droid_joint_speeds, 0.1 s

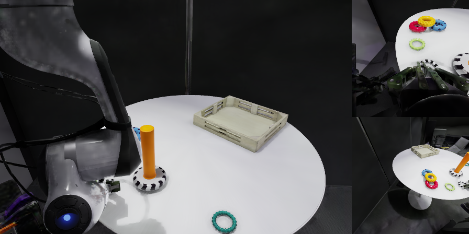R joints -9 28 -9 -152 103 122 3, 370 41 17, 41 70 -59, 86 -51 0, 10. Camera 187 -481 528, 61 63 -48, 72 -69 -1

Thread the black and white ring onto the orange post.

[-0.01, 0.10, 0.02, 0.06, 0.03, -0.03, -0.04, 1.00]
